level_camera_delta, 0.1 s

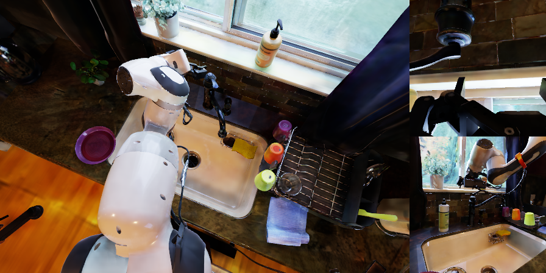R -28 616 516, 47 59 66, -81 -1 59, 90. Camera 912, 1 94 33, 100 -1 0

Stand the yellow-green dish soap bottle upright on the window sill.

R363559503497503501499
